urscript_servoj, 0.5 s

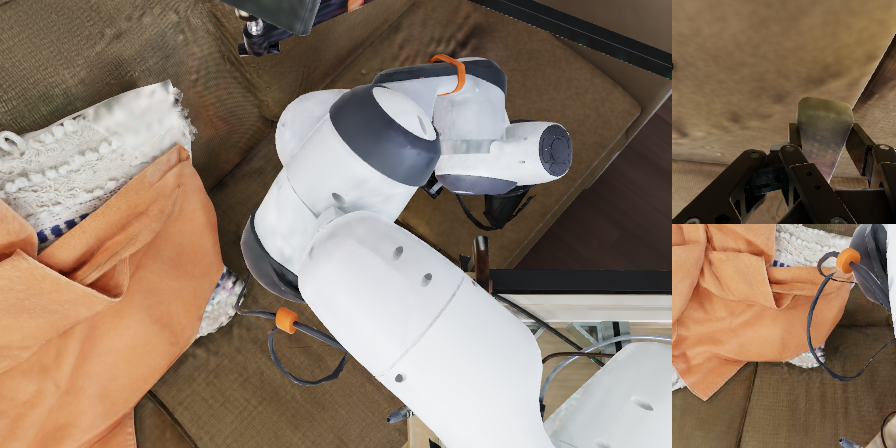R joints -39 79 -42 -113 134 120 -139, 542 66 242, 34 40 -85, -82 58 -5, 39. Camera -24 213 1424, 36 1 -93, 1 -100 0
servoj([-0.6750, 1.3732, -0.7401, -1.9780, 2.3344, 2.1022, -2.4345])
rq_move(142)

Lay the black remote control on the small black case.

servoj([-0.7569, 1.4327, -0.7044, -1.7809, 2.3941, 2.3582, -2.1079])
rq_move(254)
